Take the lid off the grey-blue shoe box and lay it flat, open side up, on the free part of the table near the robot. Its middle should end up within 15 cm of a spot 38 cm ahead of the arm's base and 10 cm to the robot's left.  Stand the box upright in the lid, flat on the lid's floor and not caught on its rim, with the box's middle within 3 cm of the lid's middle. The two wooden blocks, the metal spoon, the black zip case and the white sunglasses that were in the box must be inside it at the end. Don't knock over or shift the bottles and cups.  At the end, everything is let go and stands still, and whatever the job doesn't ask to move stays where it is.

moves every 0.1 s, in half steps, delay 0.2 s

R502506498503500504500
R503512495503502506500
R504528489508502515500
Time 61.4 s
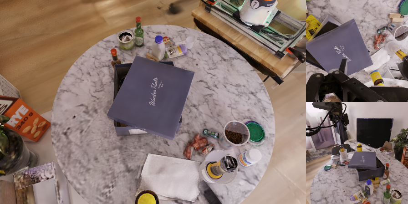C562 R545588388499596472570481431088e640520482

R506540485513504522500
R511560478521506531500
R516572473524508539500
R518580473527508545500
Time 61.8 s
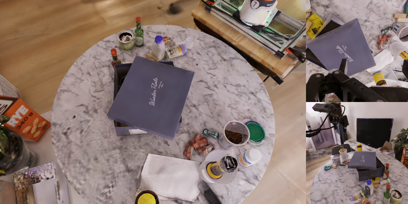C562 R546593385491597478571491430088e641520480

R516584473529508546500
R508560485519506534500
R504562483521504533500
R497564482523504535500
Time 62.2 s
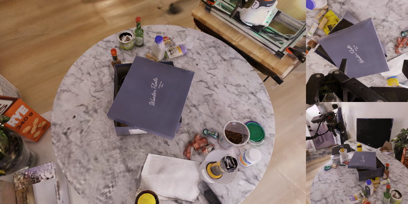C562 R550604381473596491569513429088e643520477

R494550485519504530500
R500562476519502530500
R500568474523500533500
R497552478518500528500
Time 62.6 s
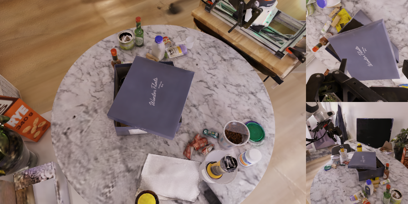C562 R551613379458591503565532431088e643520472

R502562473521498529500
R500566474525498533500
R500574474530496538500
R501582467532494540500
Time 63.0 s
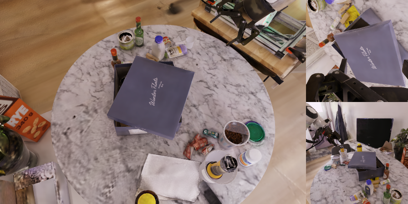C562 R553624376442581513559552438088e638521464

R500584460532492540500
R495584456530490540500
R497586452530488538500
R499588452530486538500
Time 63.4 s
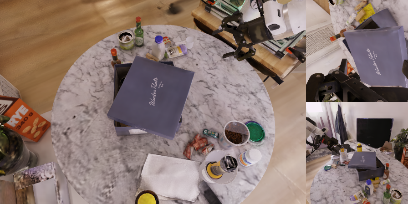C562 R554634374427565521550571451088e630523454

R499590452530484538500
R501590453528482538500
R497590456528480538500
R496590460526480541500
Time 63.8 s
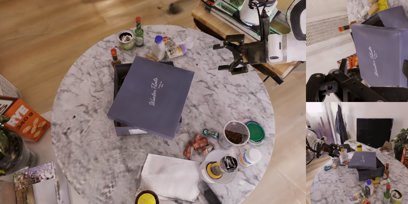C562 R555646370414545523537587468088e615530439

R485590466526480541500
R477592469524480539500
R466588475519482536500
R461578480515486530500
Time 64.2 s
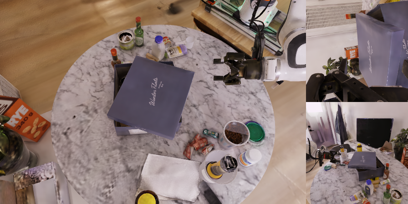C562 R555659366405525517522596485088e607544423

R461564482512488525500
R471538482507492519500
R475526483504494516500
R478518485502496514500
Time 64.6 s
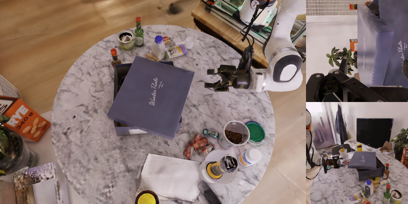C562 R550672365401511511510599496088e604557412

R480516487502496512500
R480516489502496512500
R482514489501496510500
R486512490500496510500
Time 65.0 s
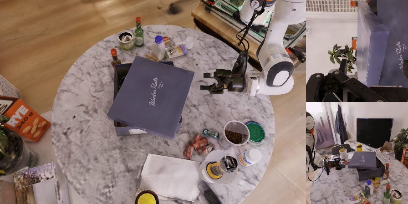C562 R547675365401506509506600499088e603563409

R488510490499496508500
R488510490500496510500
R486510490500496510500
R488506490499496508500
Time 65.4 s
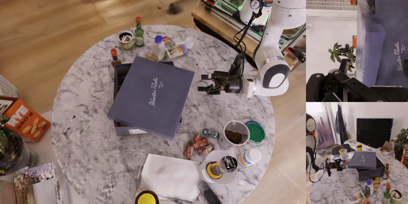C562 R546678365400504508504600500088e602566407

R493502491499498506500
R495498491499498506500
R497494490497498507500
R497494490497498505500
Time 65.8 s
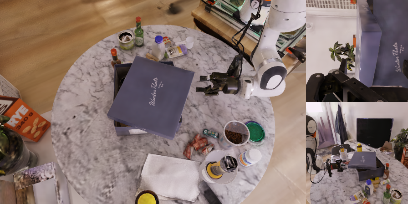C562 R545680365400502507502600501088e602568406

R497494490
R497496492
R497498494
hold
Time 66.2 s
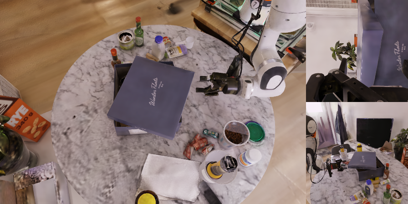C562 R544679364400501506501600500088e603568406

hold
hold
hold
hold
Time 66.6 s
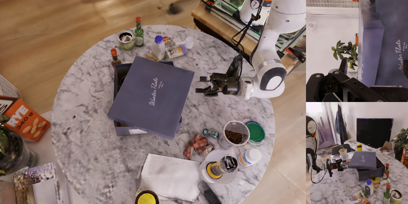C562 R544679364400500506500600500088e603569406

hold
R496500501
R490500501
R474498502502500500494
R460498502502500500494
R450500501502500498490
R444504502501502496495
R454506501501502494494
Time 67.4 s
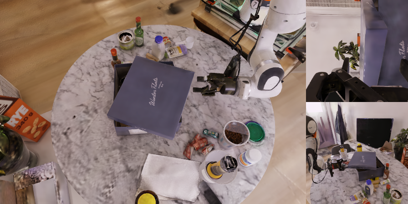C562 R541678364400498505498600500081e602569406

R464506501501502494500
R480508499503500493460
R490508498503500493460
R496510499503500493460
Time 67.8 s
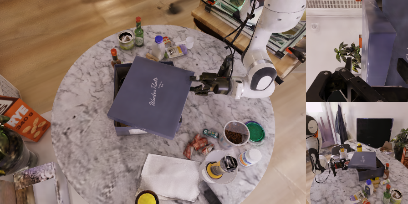C562 R534677364400497506497600499073e600569407

R496508499503500493460
R496510499503500493460
R496510499503500493460
R496506499503500495468
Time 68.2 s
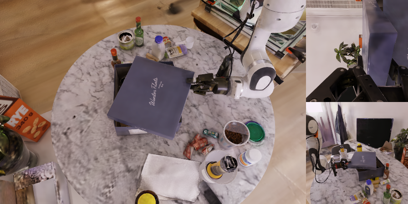C562 R534678364400497506497600499037e600569407

R496506499503500495469
R496504499503500495469
R498504500503500495469
hold
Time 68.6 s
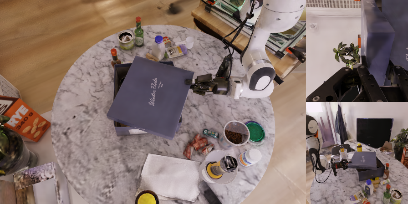C562 R533678364400498506498600499031e600569407

hold
hold
R504502499
R504494501
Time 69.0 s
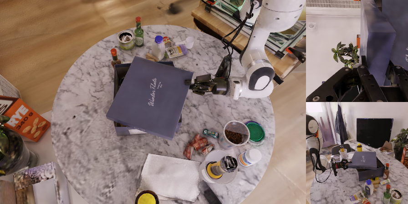C562 R533678364400499506499600500031e599569407

R504484501
R509458503505500495490
R513434504509500495490
R521398505521500489490
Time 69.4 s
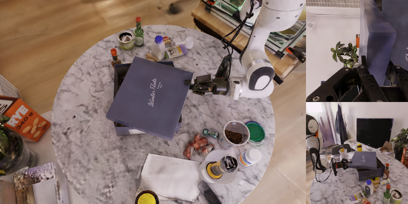C562 R533678363400500506500600501031e600567408

R528368510528502486490
R539344514536502482490
R546330521540502482490
R536366527529502490490
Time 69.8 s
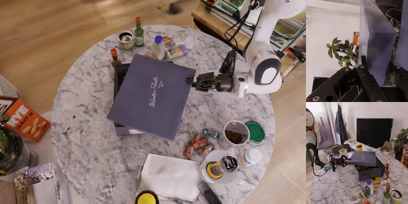C562 R534669361400507505507599513031e602557413

R537368531531500489490
R540372535535500489490
R547368533542500484471
R555358530544500483471
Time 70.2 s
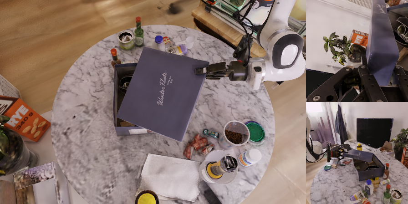C562 R540648360401516505517593533030e611539427

R561356529546498481471
R563360531546498481490
R566370533548496481472
R565376531548496483473
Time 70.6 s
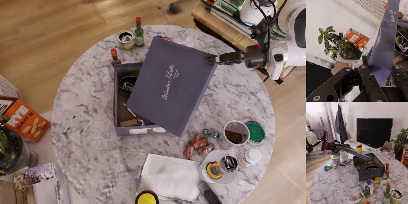C562 R547632359403525506524582553028e620530438

R567386530546494485474
R569396528546494485474
R573410527546494485490
R575420525546494485490
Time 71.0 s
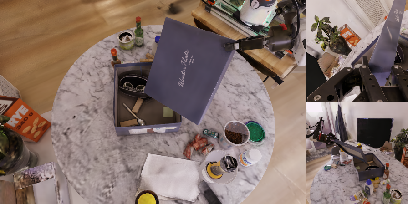C562 R557615359406533507528562573027e630523451

R576430523547494487490
R576436521547494487490
R576452523549494489490
R578466523549496491490
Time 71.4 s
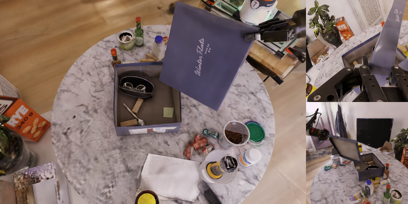C562 R568605359408540507524540589027e637521459

R578490523551496492490
R578512521551496492490
R576536519549496493490
R571556516549496493490
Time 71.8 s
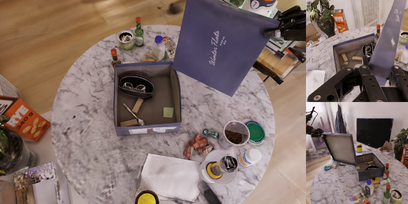C562 R579601359410542509516515597027e639521461

R553550514538502496490
R548556513538502498490
R550560513540502498490
R544550512534502499490
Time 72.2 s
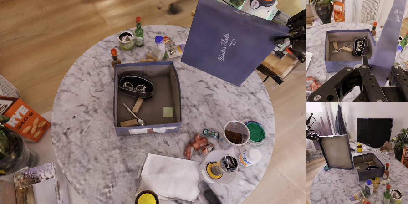C562 R589609360410543510508493599027e639522457

R550554511536502499490
R552558512540500500490
R544544512535502501490
R546552511538500500490
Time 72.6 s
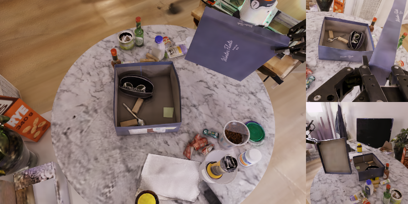C562 R596619360411543512500473596027e636524448

R546556511542500500490
R536542511535502503490
R538550510537500503490
R540556508543498502490
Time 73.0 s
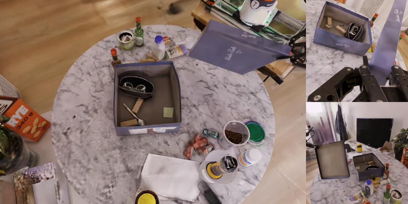C562 R602628360411543514494458590027e634527441

R542564508549494501490
R543570506551492500490
R537574505553490502490
R531574503553490504490
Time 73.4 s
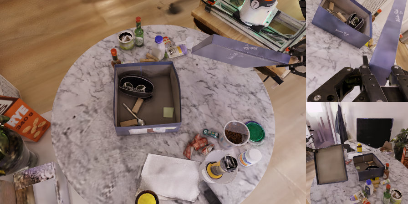C562 R608640360412544518485439577027e632532430

R521576505554488506490
R513578504554488506490
R505580503554488508490
R501582504554488508490
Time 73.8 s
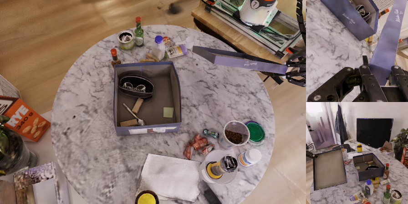C562 R613651360412543519476424560027e630539421

R499554504540494510490
R499556504538494512490
R497558505539494514490
R496546503535494515490
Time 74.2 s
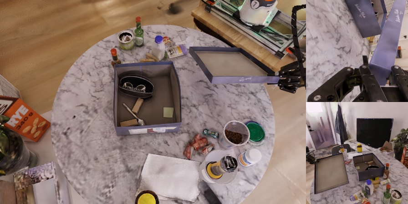C562 R613665360411541521469413538027e629549411

R497556505535494515490
R497564505537494517490
R497562505535494517490
R497560505531494518490
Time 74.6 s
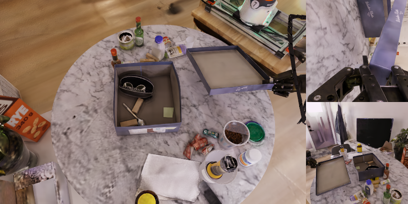C562 R613676360410538522466408521027e629557405

R497554505525496518490
R497542505521498517490
R496530503517500518490
R496512503513500518490
